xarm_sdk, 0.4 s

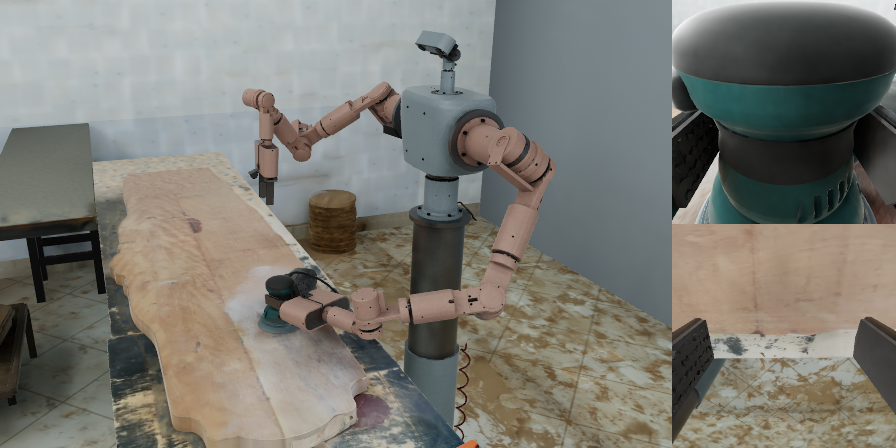R 434 -414 202, 4 0 -100, 1 -100 0, 82. L 547 153 116, 41 -91 -9, -91 -41 0, 64. Camera 949 1673 886, -32 -88 -34, -94 34 0
right.set_servo_cartesian([433.5, -413.9, 202.2, -179.7, -2.3, 0.4])
right.set_gripper_position(847)
left.set_servo_cartesian([546.8, 153.0, 115.8, -177.9, -85.0, -68.1])
left.set_gripper_position(668)

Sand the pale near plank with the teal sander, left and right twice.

left.set_servo_cartesian([549.5, 180.2, 113.7, -180.5, -84.7, -64.1])
left.set_gripper_position(250)
